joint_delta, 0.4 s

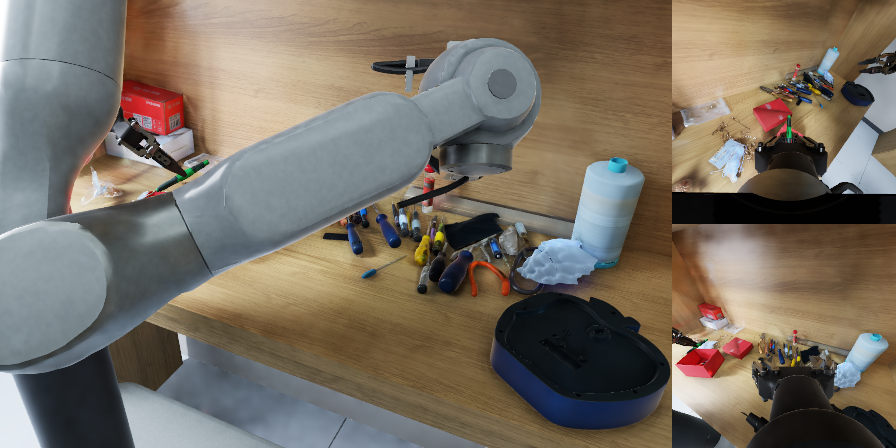R joints 82 -74 -86 117 5 -29 -79, 292 -436 209, 74 34 -58, 41 -91 -2, 89. L joints 16 -38 68 -133 -81 18 -44, 258 -33 131, 38 -58 -72, -63 -73 25, 13. Camera -392 -636 541, 77 38 -51, 44 -90 0

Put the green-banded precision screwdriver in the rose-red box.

L503496501509511495511487
